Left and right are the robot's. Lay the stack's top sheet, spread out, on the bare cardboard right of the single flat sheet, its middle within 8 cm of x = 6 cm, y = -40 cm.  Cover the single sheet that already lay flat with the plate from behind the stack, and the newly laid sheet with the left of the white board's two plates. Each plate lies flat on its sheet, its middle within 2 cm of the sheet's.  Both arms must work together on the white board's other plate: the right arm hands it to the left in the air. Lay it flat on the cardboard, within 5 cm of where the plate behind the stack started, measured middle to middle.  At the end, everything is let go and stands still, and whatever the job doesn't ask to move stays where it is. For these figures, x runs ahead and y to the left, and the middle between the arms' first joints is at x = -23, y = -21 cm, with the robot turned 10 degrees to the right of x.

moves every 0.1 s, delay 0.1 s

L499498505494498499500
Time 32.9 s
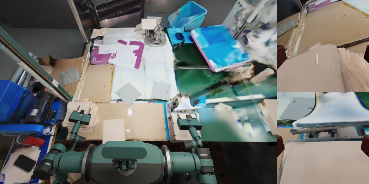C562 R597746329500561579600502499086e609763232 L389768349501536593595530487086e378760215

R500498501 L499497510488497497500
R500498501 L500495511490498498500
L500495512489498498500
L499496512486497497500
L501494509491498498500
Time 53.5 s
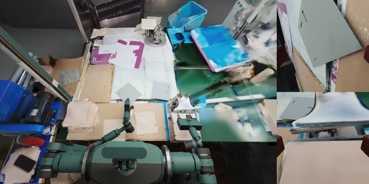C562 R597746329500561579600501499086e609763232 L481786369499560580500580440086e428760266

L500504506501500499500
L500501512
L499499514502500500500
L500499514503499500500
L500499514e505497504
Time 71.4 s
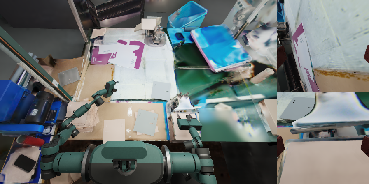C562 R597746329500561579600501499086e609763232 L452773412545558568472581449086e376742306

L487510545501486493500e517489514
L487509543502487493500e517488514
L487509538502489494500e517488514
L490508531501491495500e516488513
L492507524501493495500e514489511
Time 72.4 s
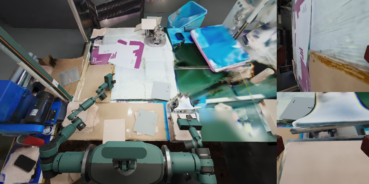C562 R597746329500561579600501499086e609763232 L444781437534551579499584446086e388733315

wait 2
L496504501
L492508503
L491510504
L494507503
L497506502
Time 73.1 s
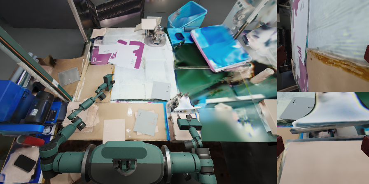C562 R597746329500561579600501499086e609763232 L441785439534551579498584446086e388733315

L497507501
L492504500
L487501500
L485500500
L487500500
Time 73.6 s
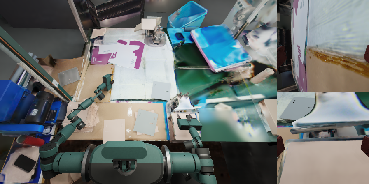C562 R597746329500561579600501499086e609763232 L438785439535550579499585447086e386732315

L494496497
L501491495
L501493496
L498496493
L495498490
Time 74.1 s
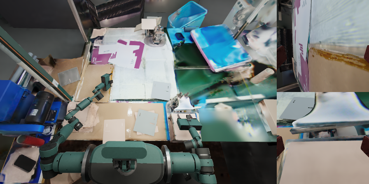C562 R597746329500561579600501499086e609763232 L436782437534550579499585447086e381733314

L494500489
L494500490
L495500490
L495499492
L496500494
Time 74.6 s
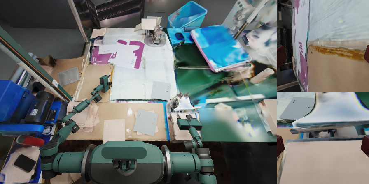C562 R597746329500561579600501499086e609763232 L434781432534550579499585447086e376736310

L497500495
L497500494
L497500494
L497500495
L498500496
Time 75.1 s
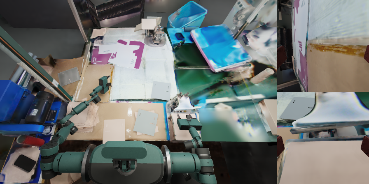C562 R597746329500561579600501499086e609763232 L432781429534550579499585447086e372738308

L498500496
L498500496
L498500496
L498500497
L498500497
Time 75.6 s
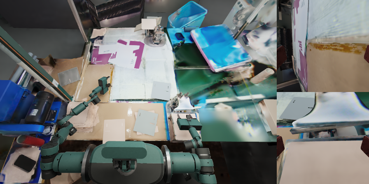C562 R597746329500561579600501499086e609763232 L432781427534551579499585447086e371739306

L498500497
L498500496
L498500496
L498500497
L498500497
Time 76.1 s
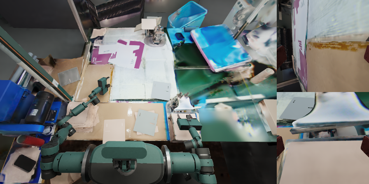C562 R597746329500561579600501499086e609763232 L431780426534551579499585447086e369739305

L498499497
L498500498
hold
hold
hold
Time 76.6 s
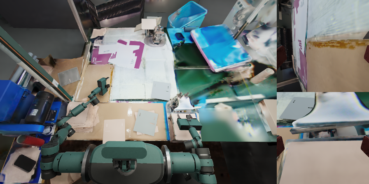C562 R597746329500561579600501499086e609763232 L430780425534551579499585447086e369740305

hold
L504502502
L508504503
L509504503
L509503503
L508502503
L507502503
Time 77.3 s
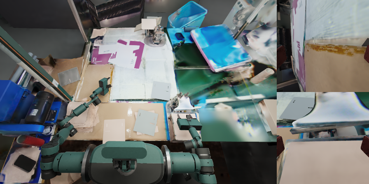C562 R597746329500561579600501499086e609763232 L434783426534551579498584446086e372740305

L505502503
L505502502
L505502502
L504502502
L503501502
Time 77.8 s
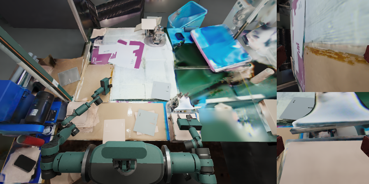C562 R597746329500561579600501499086e609763232 L436784427534551579498584446086e375741306

L501501501
L501502500
L500503500
L500504500
L500504500
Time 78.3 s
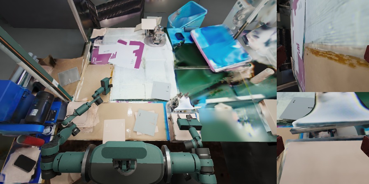C562 R597746329500561579600501499086e609763232 L436785428534551579499585447086e376741307

L501504500
L500504500
L500504500
L500504499
L500504499
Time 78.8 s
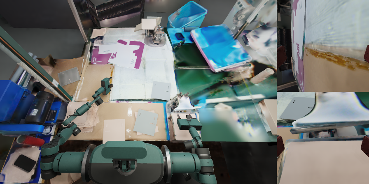C562 R597746329500561579600501499086e609763232 L437785428534550580499585447086e378741306

L500504500
L499503500
L499502499
L499502499
L500502499
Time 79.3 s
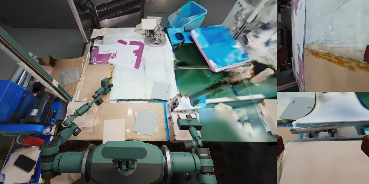C562 R597746329500561579600501499086e609763232 L437785429535549580499585448085e378742306

L500502499
L499502499
L499503499
L500502499
L500502499
L499503499
L499502500
L499502500
L499502499
L504502499
L508502500
L510502501
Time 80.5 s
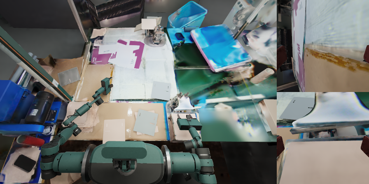C562 R597746329500561579600501499086e609763232 L438785429534549580499585448085e379742306

L513502501
L512502500
L512502500
L513502501
L513502500
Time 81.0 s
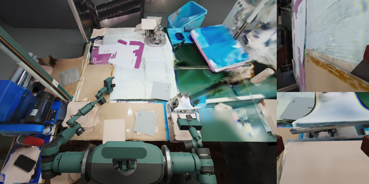C562 R597746329500561579600501499086e609763232 L445785430534549580498586448085e385742307

L513502500
L513502501
L512502501
L512502500
L513502500
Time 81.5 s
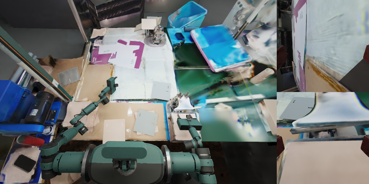C562 R597746329500561579600501499086e609763232 L451785430534549580498585448085e392741309

L512502500
L513501501
L514502501
L512502500
L511501500
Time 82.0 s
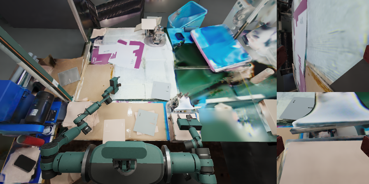C562 R597746329500561579600501499086e609763232 L458785431534549580498585448085e398740309

L512502500
L512502500
L508501500
L506502500
L507502500
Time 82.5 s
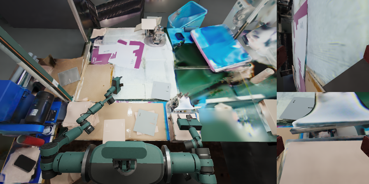C562 R597746329500561579600501499086e609763232 L463785432534549580498585448085e403739310

L508502500
L507502500
L506502500
L504502500
L501496500
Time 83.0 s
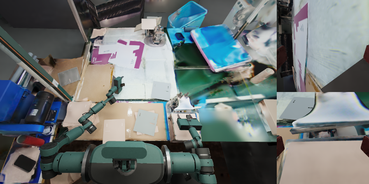C562 R597746329500561579600501499086e609763232 L467785432534549580498585448085e406738311

L500491499
L499489499
L499487500
L499493500
hold
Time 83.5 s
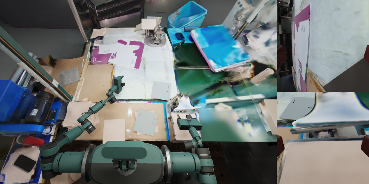C562 R597746329500561579600501499086e609763232 L467781431534550579499585447085e404738311

hold
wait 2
L491501500e492503499
L470503498e472509495
L449505492e451514490
L442507485500501500500e440514484
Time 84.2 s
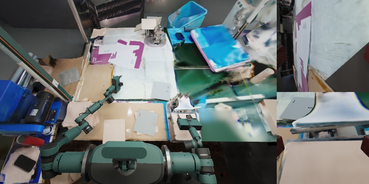C562 R597746329500561579600501499086e609763232 L456781430534550579499585447085e395740309

L451507480500503500500e444510483
L469505483e462505487
L487503492e485501495
L497501498
hold
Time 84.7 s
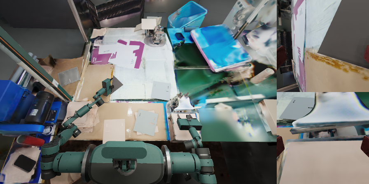C562 R597746329500561579600501499086e609763232 L441783424536550579497585447086e378744304

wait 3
L500502500
L500503500
L500503500
L500503500
L500504500
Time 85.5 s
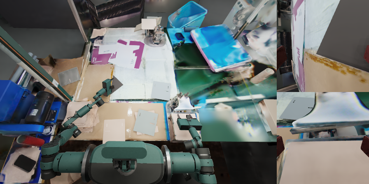C562 R597746329500561579600501499086e609763232 L441784424536550578497585447086e378744304

L500504500
L500504500
L500504500
L500504500
L500504500
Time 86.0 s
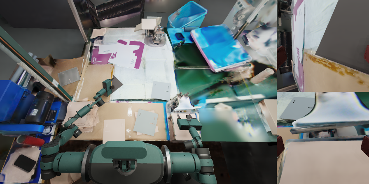C562 R597746329500561579600501499086e609763232 L442785425537549579498585448085e379744304

L500504500
L499503499
L499502499
L499503499
L499503499
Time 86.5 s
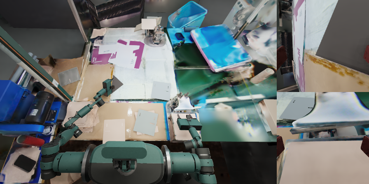C562 R597746329500561579600501499086e609763232 L442785425537549579498586448085e380745303

L499502499
L499502499
L500502499
L500502499
L499503499
L499503499
L500502499
hold
L499502499
L503502498
L507502497
L510502496
L512502494
L512503494
L512503494
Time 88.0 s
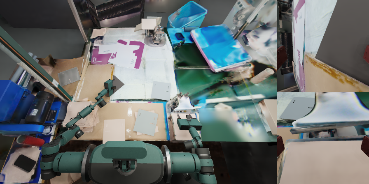C562 R597746329500561579600501499086e609763232 L447785423537549579497586449085e383746303

L513502494
L512502494
L512502495
L513503495
L513502495
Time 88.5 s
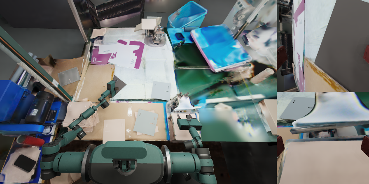C562 R597746329500561579600501499086e609763232 L453785421537549579497586449085e387748301

L512502494
L513502494
L512503494
L512502494
L513502494
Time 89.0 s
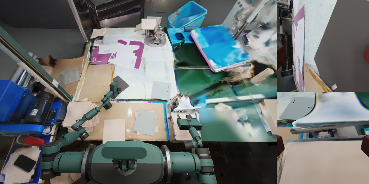C562 R597746329500561579600501499086e609763232 L460785418537549579497586449085e393750300

L512502495
L512502495
L513503494
L512502494
L512502495
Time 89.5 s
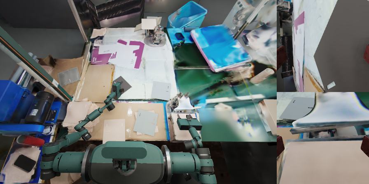C562 R597746329500561579600501499086e609763232 L467785416537549579497586448085e398751299

L513503495
L512502495
L512502494
L513502494
L512502495
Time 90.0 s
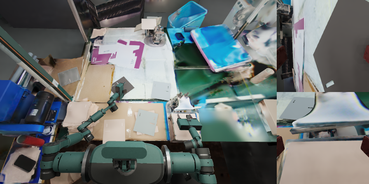C562 R597746329500561579600501499086e609763232 L474785414537549579497586448085e403751298

L512502495
L513502494
L512502494
L511501495
L511502495
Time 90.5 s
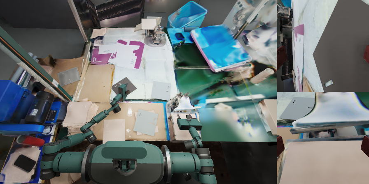C562 R597746329500561579600501499086e609763232 L480785411537549579498586448085e408751296

L511502495
L508502496
L507502497
L507502497
L507502496
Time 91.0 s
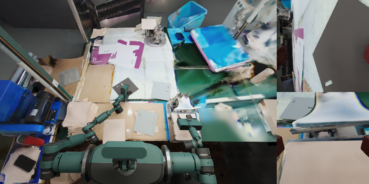C562 R597746329500561579600501499086e609763232 L485785409537549579498586448085e412751296

L506502497
L506502497
L504501497
L501497498
L500491499
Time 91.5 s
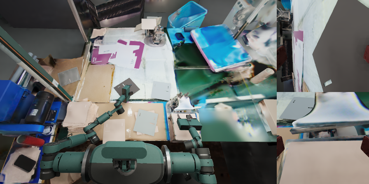C562 R597746329500561579600501499086e609763232 L488785408537549579498585447085e414751295

L499489500
L499487501
L500492501
L500498500
hold
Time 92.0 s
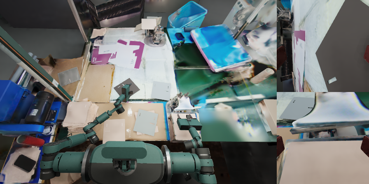C562 R597746329500561579600501499086e609763232 L487781408537550578498585447085e413751295

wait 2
L501501496500501501500e500502497
L502502484501500503500e504510485
L500502470502498504500e510519468
L494502461503496505500e515523453
L482502458502492506500e517523445
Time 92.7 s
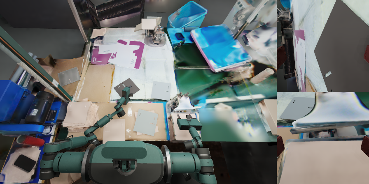C562 R597746329500561579600501499086e609763232 L487781397532549581493586450085e416756284

L471501458501489507500e517518443
L463500462500488507500e515513446
L463501469499489505500e512508456
L475503480499493503500e507504472
L491503492499497501500e503501489
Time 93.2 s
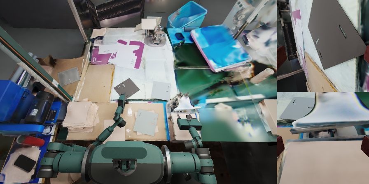C562 R597746329500561579600501499086e609763232 L471780381511551585493586450085e423763262

L498501499
hold
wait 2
L500504502
L500508503
L500508504501500500500
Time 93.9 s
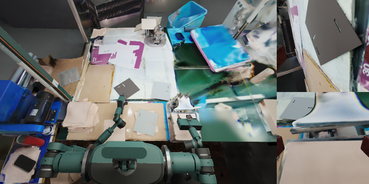C562 R597746329500561579600501499086e609763232 L470782381511552585494586449085e423763260

L500507504
L499507504
L499506503
L500505503
L500503502
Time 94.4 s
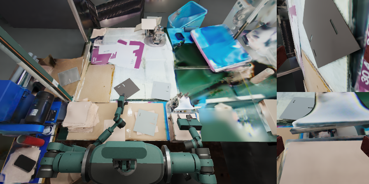C562 R597746329500561579600501499086e609763232 L470786382511551585494586449085e423763261

L500502502
L500504503
L500504503
L500503503
L501503502
